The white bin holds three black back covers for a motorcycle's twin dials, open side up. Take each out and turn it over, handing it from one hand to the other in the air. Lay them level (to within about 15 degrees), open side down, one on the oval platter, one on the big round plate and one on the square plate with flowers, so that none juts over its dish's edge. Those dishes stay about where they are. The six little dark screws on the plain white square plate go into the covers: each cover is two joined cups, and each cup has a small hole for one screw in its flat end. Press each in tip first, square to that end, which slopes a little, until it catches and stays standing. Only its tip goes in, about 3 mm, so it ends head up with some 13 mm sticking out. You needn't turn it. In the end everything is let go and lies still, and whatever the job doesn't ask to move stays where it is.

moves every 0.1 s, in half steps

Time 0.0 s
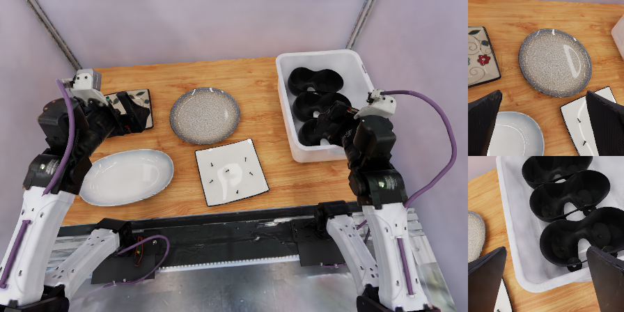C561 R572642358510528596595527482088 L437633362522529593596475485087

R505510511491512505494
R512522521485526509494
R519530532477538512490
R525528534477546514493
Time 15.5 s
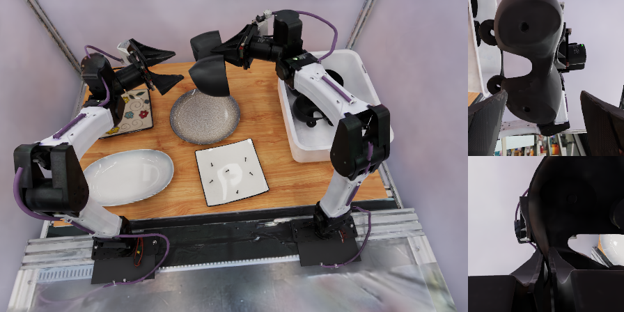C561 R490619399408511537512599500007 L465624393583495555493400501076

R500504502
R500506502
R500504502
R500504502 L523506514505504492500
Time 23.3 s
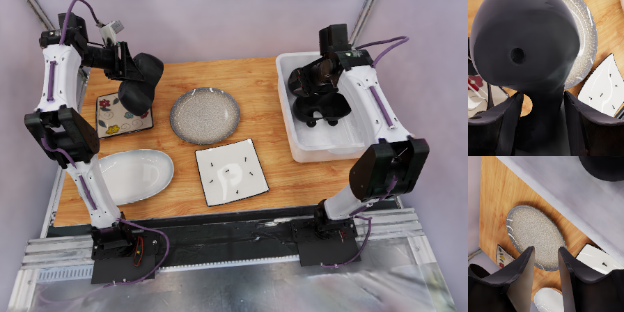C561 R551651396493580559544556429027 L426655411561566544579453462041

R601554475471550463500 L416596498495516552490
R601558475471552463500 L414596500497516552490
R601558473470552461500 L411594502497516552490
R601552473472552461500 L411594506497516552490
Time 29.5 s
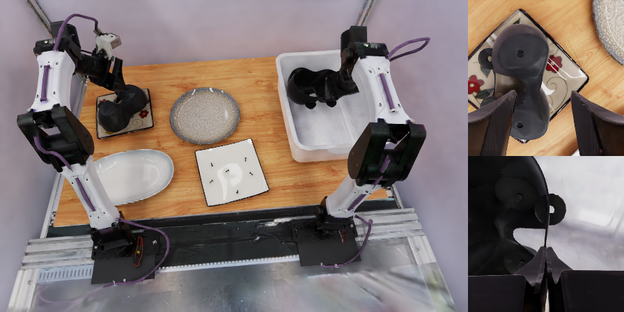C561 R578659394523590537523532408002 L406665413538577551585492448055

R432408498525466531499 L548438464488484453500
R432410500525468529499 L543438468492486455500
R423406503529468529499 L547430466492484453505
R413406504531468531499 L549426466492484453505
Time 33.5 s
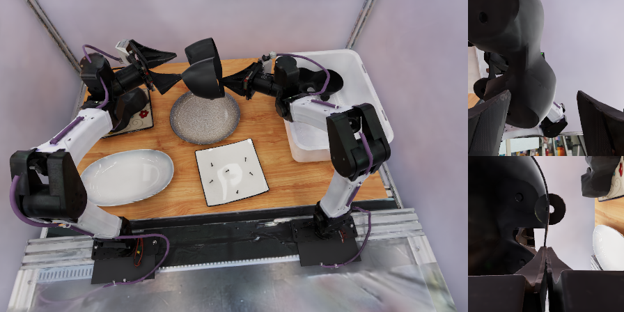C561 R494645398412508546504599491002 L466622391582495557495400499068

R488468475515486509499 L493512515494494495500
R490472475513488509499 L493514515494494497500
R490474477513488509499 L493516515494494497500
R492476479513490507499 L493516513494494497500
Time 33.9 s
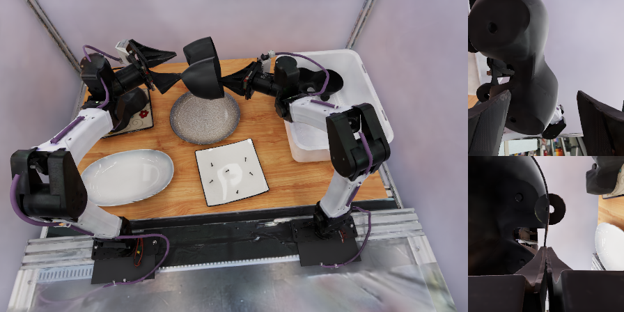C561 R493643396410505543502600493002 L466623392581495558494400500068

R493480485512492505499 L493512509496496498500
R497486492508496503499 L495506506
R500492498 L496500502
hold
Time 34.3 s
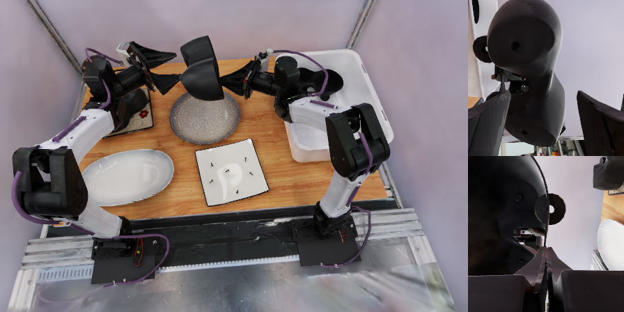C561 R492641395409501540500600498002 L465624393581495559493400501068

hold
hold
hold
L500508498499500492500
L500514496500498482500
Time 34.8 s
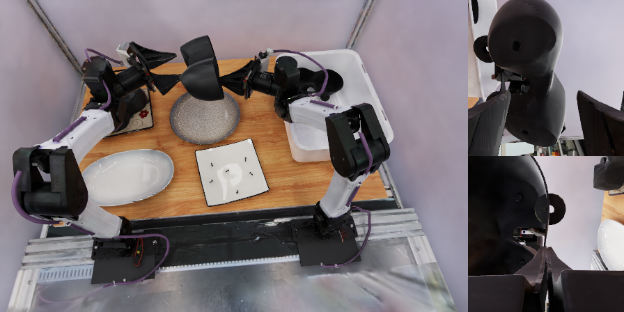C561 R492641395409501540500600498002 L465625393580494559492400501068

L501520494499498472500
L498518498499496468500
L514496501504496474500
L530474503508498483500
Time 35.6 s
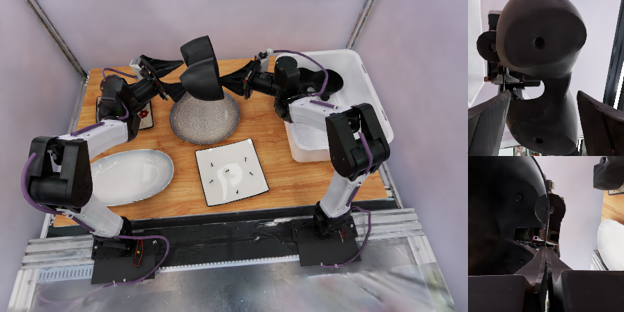C561 R492641395409501540500600497002 L471629393578485561478403504068

L523468514506498499500
L523468514506498499500
L521470512
L519476512
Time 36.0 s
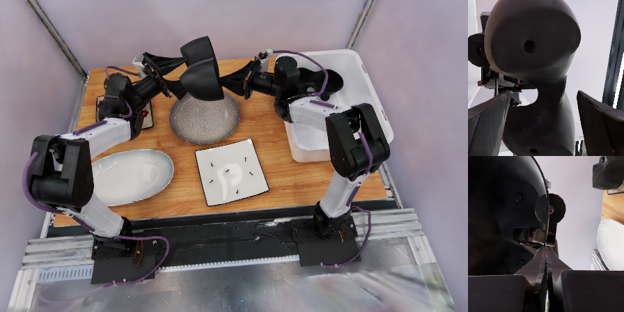C561 R492642395409502540500600497002 L473627393577483561477403503068

L521480512
L523478512
L521478512
L515478511504500502493
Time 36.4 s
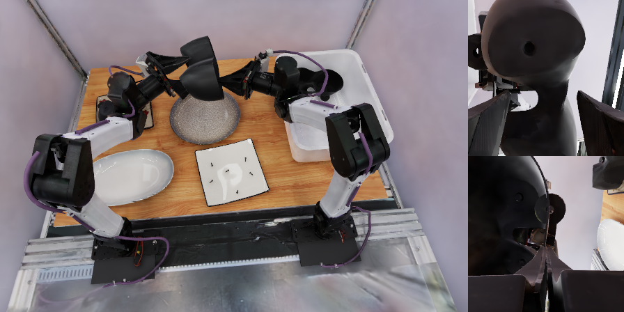C561 R492642395409502540500600497002 L476627394577483561476403504068

L511480509504498502493
L507482509506498503495
L507484507
L508482505506500503500
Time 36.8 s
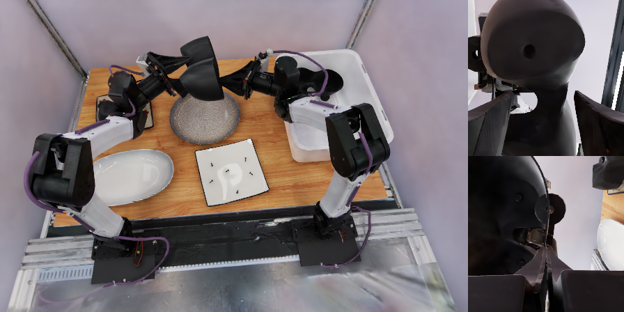C561 R492642395409502540500600497002 L476627394577484562476403504062

L508482505506500503500
L508484505506500503460
L506490505504500502460
L502498502502500500460
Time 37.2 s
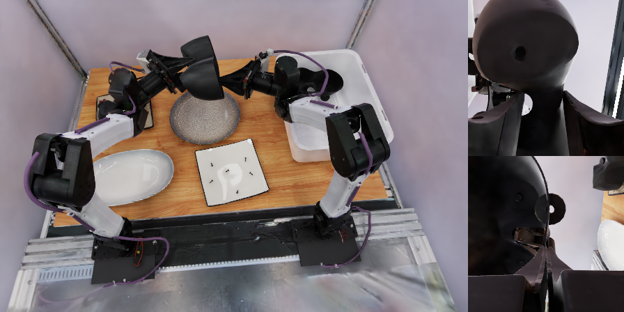C561 R492641395409501541500600497002 L477625395577483561477403502039

L500496502502500500462
L500496500502500500462
L500496500502500500462
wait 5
R500500498500500500527
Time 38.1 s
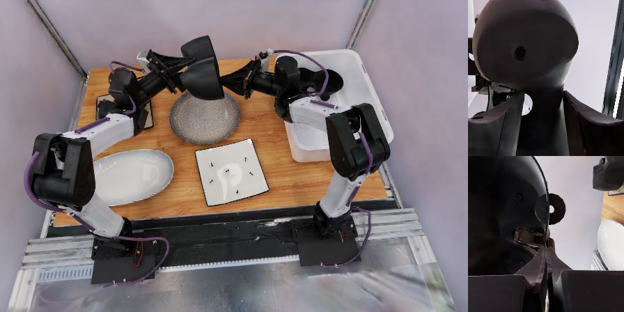C561 R492641395409501541500600497003 L477625395577483561477403502039

R500500498500500500527
R500500498500500500524
hold
R498504500 L498496498
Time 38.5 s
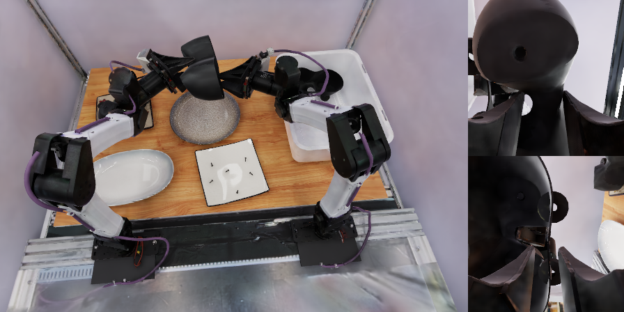C561 R492641395409501541500600497028 L477625395577483561478402501039

R498504500
R498506500 L498496500
R498504500
R498504500
R520500504 L498496498
R541494508
R569490515 L486502497
R590484521 L472506493
R597484519496502498500 L461510490502502502490
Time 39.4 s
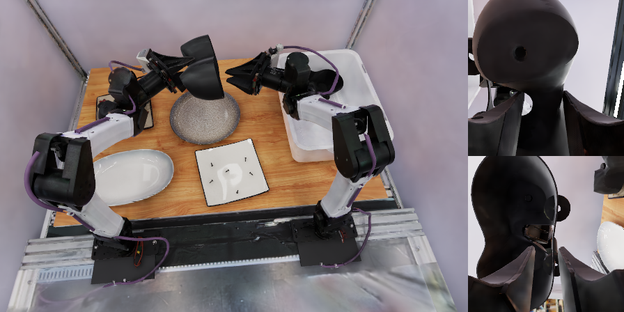C561 R501638398409500542499600499028 L476625395577483561477403501039

R589498514489508491500 L467526493505506515490
R577512511482514482500 L474542494508510527490
R569524513474522475500 L492556495510516539490
R567536516471528469500 L506562499514520547490
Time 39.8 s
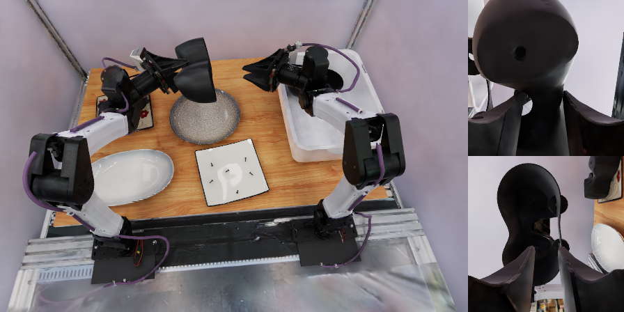C561 R512638399413508548506600494028 L472628395580487558487401497039

R568544523467534467500 L510564505517520554490
R570546529467538465500 L509572507517520556490
R573546531467540465500 L505582507515520558490
R574546529467542463500 L503586506513520557490
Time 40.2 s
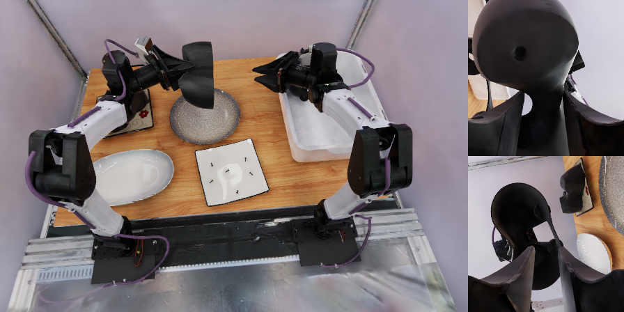C561 R521642402424528559519596479028 L475632398586501551510401486038

R576546529467542463500 L504588504511520557490
R578546525467542463500 L504590502511522557490
R580544526467542463500 L506588499511524557490
R582544524467544463500 L507588495511524557490
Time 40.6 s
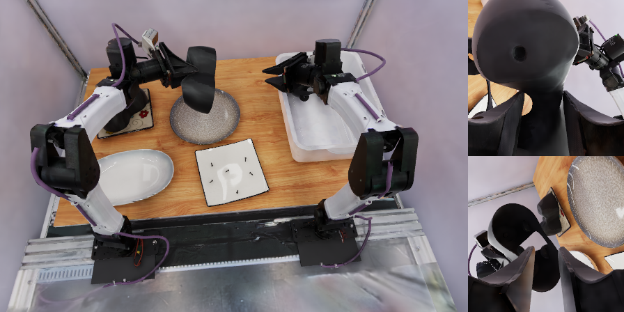C561 R529647405442547567529588463028 L474640402586519547533409477038

R582542522467544463500 L507588491509524557490
R584546522465544463500 L509588487509524557490
R586552522465544463500 L509586487511524557490
R588558524463544462500 L507586489511524557490
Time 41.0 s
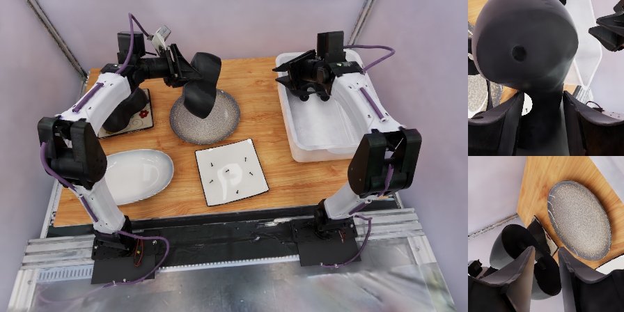C561 R538649407463562569534579448028 L476648404582537543553422466038

R588564522461544462500 L505584488511524557490
R589564518461546462500 L503580490511524557490
R591558517461546462500 L501578490511524557490
R591556515463548462500 L501576490511524557490
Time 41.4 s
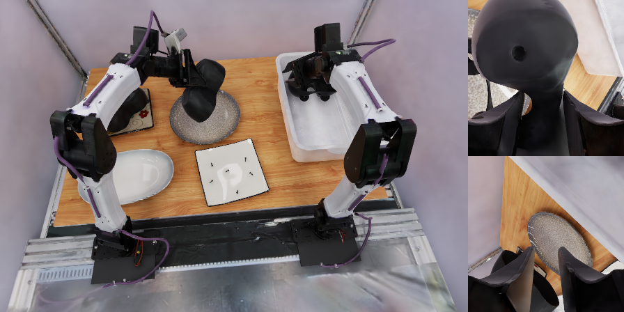C561 R547654411486575565536565433028 L478657406574554540567441455038

R589554514463548462500 L499576490511522557490
R589556510463548462500 L499574490511522557490
R590556508463548462500 L497572490511522557490
R590554504463550462500 L497568494511522557490
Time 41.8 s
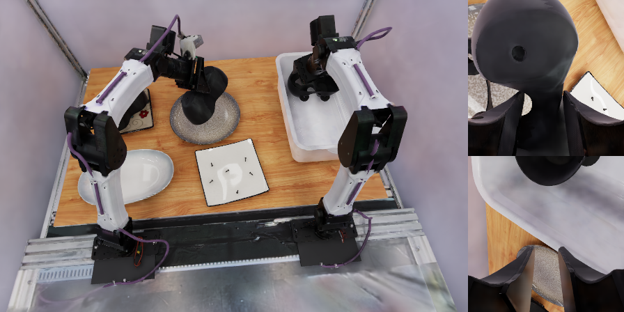C561 R557658415510583555532550419028 L479665407562568540576463446038

R590552502463550462500 L494568495511522557490
R592550501463550462500 L494568497511522557490
R589548496463548462500 L492564495509522555490
R583544490465544465500 L490558495507520549490
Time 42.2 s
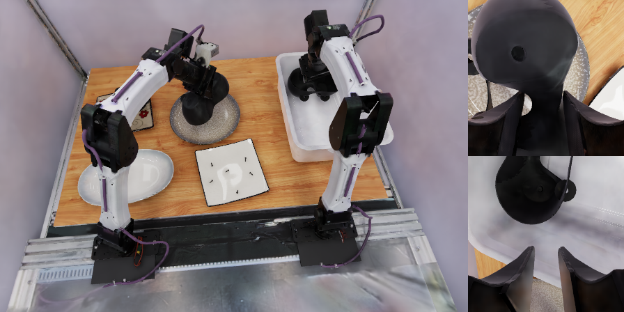C561 R565663419531586541523536409028 L480672409547578541577487437038

R574540485469538469500 L489548493506518543490
R560532478474530475500 L487534491503512530490
R554526477478526478500 L487522491500510520490
R550524479480524480500 L491514489497508512490
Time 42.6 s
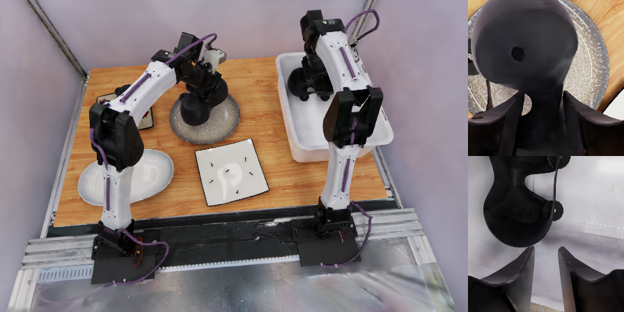C561 R569665419542585531516527405028 L479676410538582542575499434039

R550522485482524480500 L493512487495506508490
R550526485482524480500 L495512485495506506490
R550528483480524482500 L496514484493506505490
R550526483480522482500 L498514484493506505490
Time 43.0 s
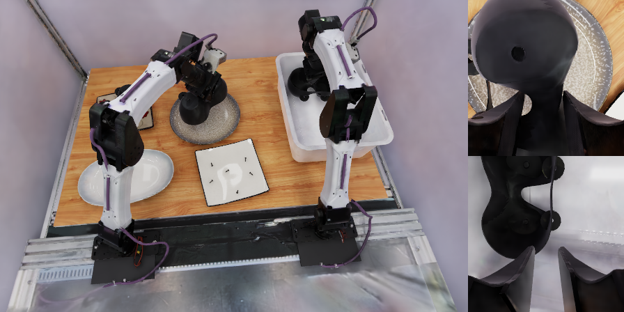C561 R572667420548584526511523403028 L479676410537583542574501433039

R548522482482520482500 L499512486494504503490
R542522478483518484500 L501510490496502502490
R536518475485514487500 L503508494
R534516477487512489500 L502504496
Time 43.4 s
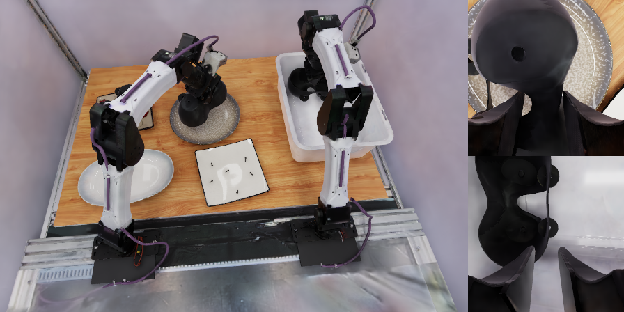C561 R573668420551583521508520402028 L479677408536584540574501432039

R532514483489510489500 L502504498
R530514483489510491500 L500504498
R527514487491510491500 L500504498
R517510488493506493500 L500504498
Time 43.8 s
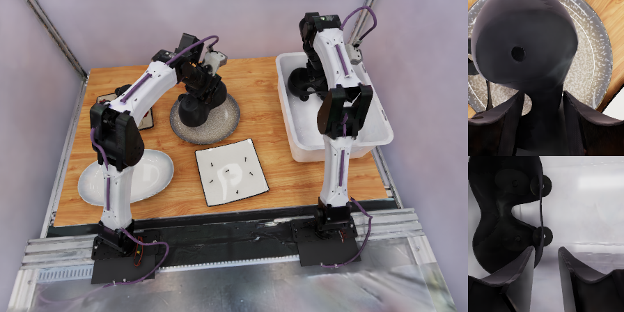C561 R577669419554582516505516401028 L479677408536584540574501432039

R509504493496504496500
hold
L502496502
R496500502 L502496502
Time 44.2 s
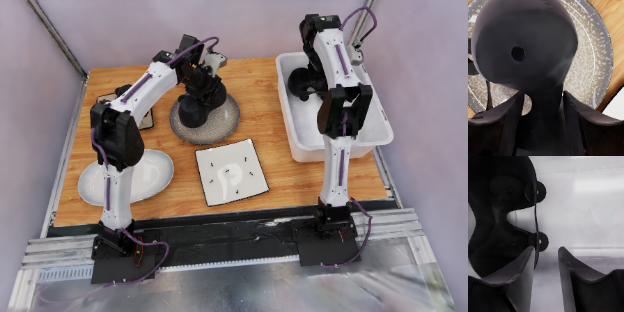C561 R578669418556582514504515401028 L478678408536585539574500432039

R496500502 L502496502
R496500502 L502496502
R496500502 L502494502
R496500502 L502494500
L502494500
L502494500
L502494500
L502494500
L502494500
L500494500
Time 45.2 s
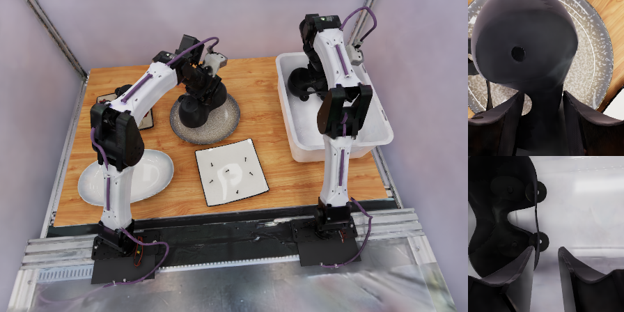C561 R578669418556581515504515401028 L479678408536584540573500432039

L500494500
L500494502
L500496502
L500494502
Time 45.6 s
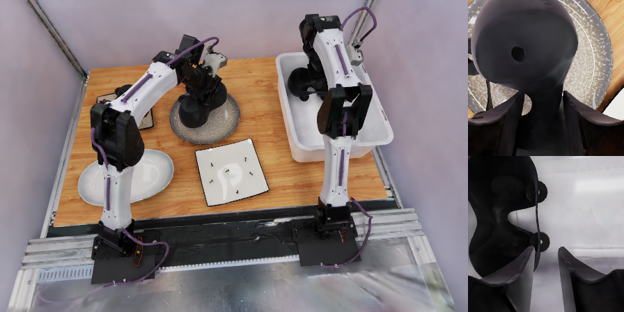C561 R578669418556581515504515401028 L479678408536584540573500432039

L500496502
L500496502
L500496502
R509518515503494512515 L506526503497502508490
R517538530506490523515 L512554503493504515490
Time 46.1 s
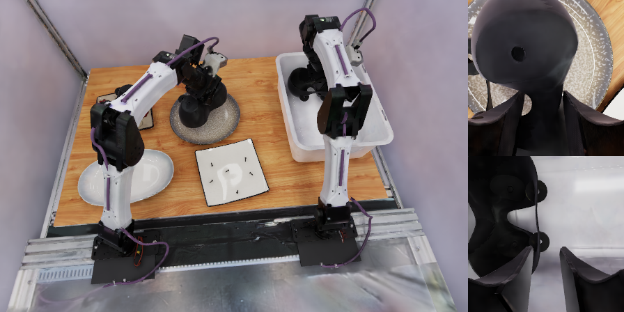C561 R578672418555583514504514401037 L479678408536584540573500432039

R521544538507488529511 L516570503490504519490
R516538540512490523500 L512588503484502523490
R502528538513490515500 L498594498479500526490
R487530531511490509500 L488578499484498523490
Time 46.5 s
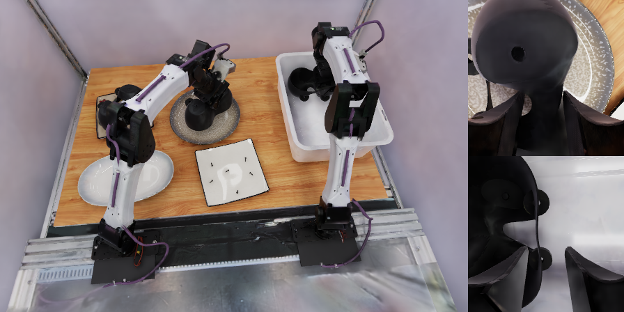C561 R583681421547587515504515401042 L483687409533588535572501430039

R483526529510492505500 L482560498488498519490
R485526527510494505500 L480542494493500513490
R488528525508496503500 L484532495495500512490
R488532523506496503500 L486530495495500510518
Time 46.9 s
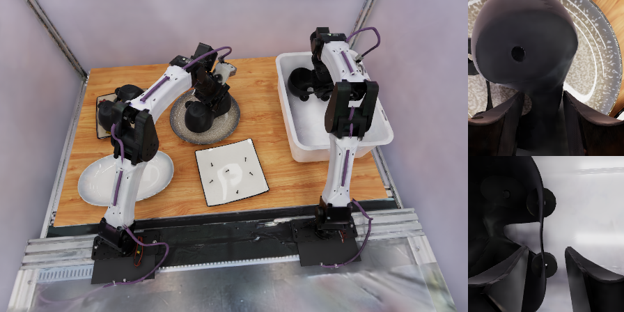C561 R582685423545587517505517402042 L483690409530589533572501431039

R488536521506496503500 L486530495495500510518
R488528517504496502460 L486530495495500510518
R489524513502496502460 L486530495495500510500
R489512513502496502470 L486530495495500510500
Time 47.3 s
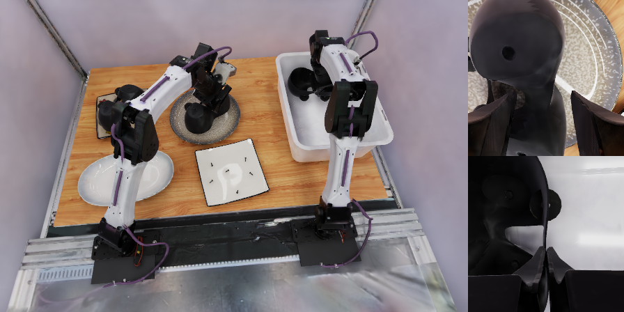C561 R582688424545587519505519402004 L483690410530589533572502431055

R489512509 L486530495495500510500
R489512509 L488528495495500510500
R489512509 L491528493495502508500
R489512509 L495504493507502495500
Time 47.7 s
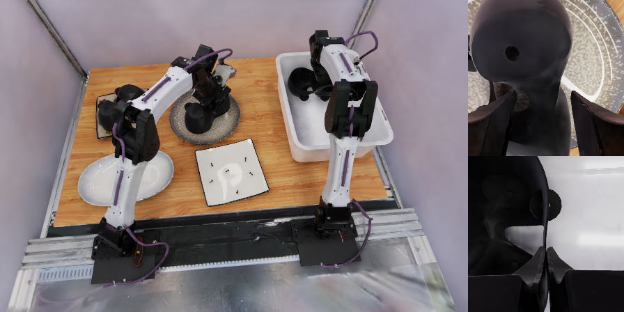C561 R582688424545587519505519402004 L482692410527590533572504431055

R489512509 L499476494518502480500
R489512509 L500432496520502478500
R489512509 L506386501516500479500
R490480503502496502497 L511362507523500472500
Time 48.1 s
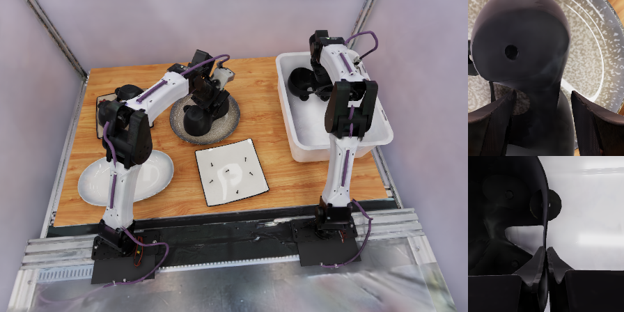C561 R582688424545587519505519402004 L481691408531588537571505430056

R488448497502494504497 L511348509531500465500
R489414489507488509497 L498338496526498460500
R488380481511482515497 L487330493518494458500
R487368469516474522500 L480354496507490452500
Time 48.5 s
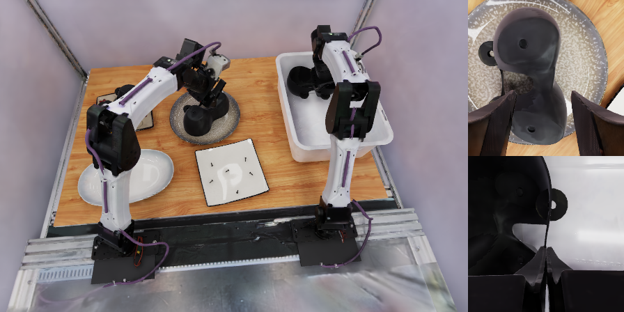C561 R581682423541589522509520402002 L481675407541580544571502430056

R485358472524470526500 L477390490497486451500
R490376481526474525500 L483420484490488455500
R482390482524472524499 L486428477488490453500
R469406485524468526499 L490428473487490451500
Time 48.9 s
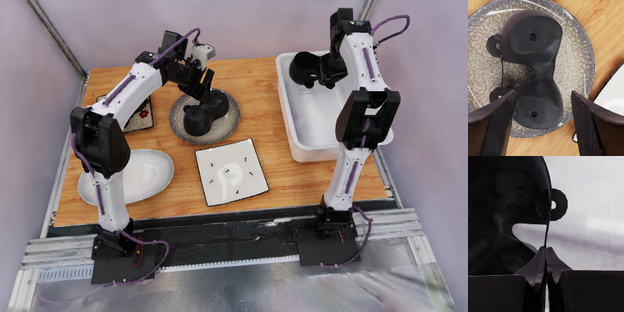C561 R580664419529589535516531406002 L476670406550576542575487435056

R463424488520468524499 L492426477490490453500
R453418486524468526499 L490416481493490451505
R447406485530468527499 L490412481493490449505
R445410487528470525499 L492416481495492451500
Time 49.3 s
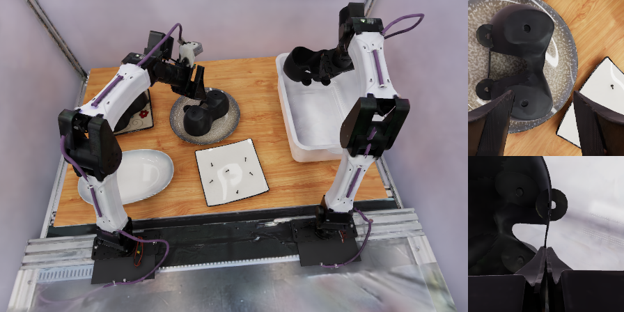C561 R575656414514590542524538411002 L474666403559570540575469442060

R435410488532470527499 L490416481493490451500
R427412491534468527499 L490414481493490449500
R427424491532470527499 L492416479495492451500
R414426492534468527499 L490414479495492451500
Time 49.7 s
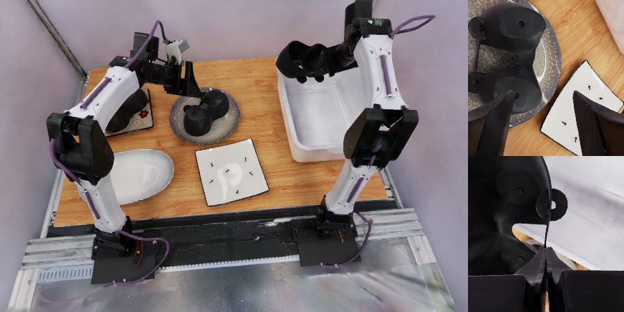C561 R569648410500587550528548417002 L471663401568562539572453450060

R406426495537468530499 L488412479495492449500
R404432497536468527499 L492414479494494453500
R396434496537466530499 L488414479495492451500
R394432500541466532499 L486412479495492451500
